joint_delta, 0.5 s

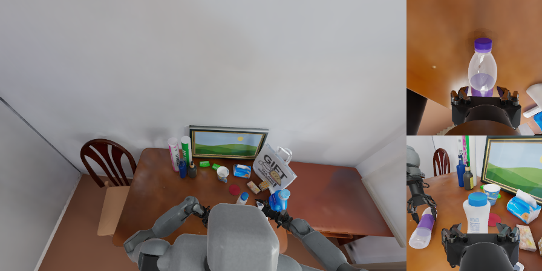R joints 25 -12 -100 110 55 13 -28, 364 -277 160, 52 67 -53, 79 -61 -1, 88. L joints 49 -59 16 -106 -150 -8 -73, 264 -41 35, -12 -54 -83, 85 -49 19, 75. Camera -43 56 1366, 63 2 -78, 7 -100 3

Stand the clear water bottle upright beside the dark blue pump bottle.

R500500500500500500500501 L501495505506505502505465
